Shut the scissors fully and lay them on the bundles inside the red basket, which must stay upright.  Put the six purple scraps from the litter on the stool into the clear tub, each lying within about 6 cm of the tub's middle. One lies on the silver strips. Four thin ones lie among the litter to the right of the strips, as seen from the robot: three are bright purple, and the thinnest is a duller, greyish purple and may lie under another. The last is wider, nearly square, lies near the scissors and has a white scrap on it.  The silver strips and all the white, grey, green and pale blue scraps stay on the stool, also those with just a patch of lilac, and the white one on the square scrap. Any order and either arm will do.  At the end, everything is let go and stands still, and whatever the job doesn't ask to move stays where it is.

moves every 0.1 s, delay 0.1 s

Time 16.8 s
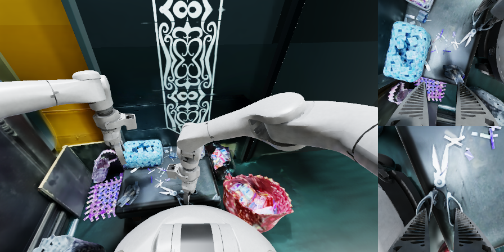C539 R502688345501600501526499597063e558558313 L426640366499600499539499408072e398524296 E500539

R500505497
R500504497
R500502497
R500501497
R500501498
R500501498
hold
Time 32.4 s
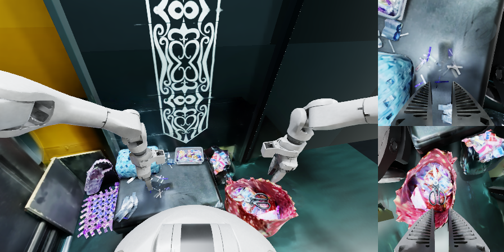C539 R598661354501600501514499599033e622532286 L450680356500600499533499406048e420528315 E500539

L500502498
L501501498
L501501498
L500501498
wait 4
L500502500501499501500
L499504500
L498506497500498501500
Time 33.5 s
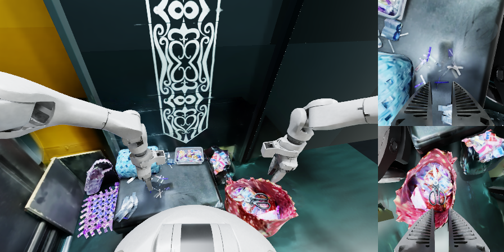C539 R598661354501600501514499599033e622532286 L450681356500600499533499406048e420528315 E500539

L498506498
L498505499
L498505500500498500500
L499505501
L500505500
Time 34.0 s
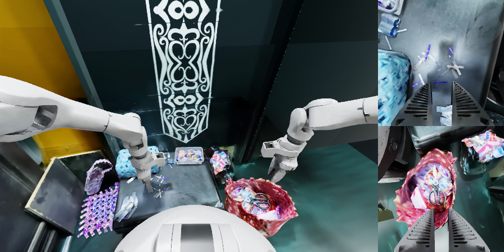C539 R598661354501600501514499599033e622532286 L450684355499600499536500407048e421530315 E500539

L501505500
L501505501
L501506501
L501505501
L500505501
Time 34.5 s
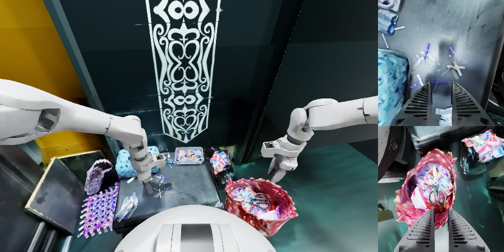C539 R598661354501600501514499599033e622532286 L450686355499600499536499407048e421532315 E500539

L500505502
L500504502
L500503503
L500502503
L500502503
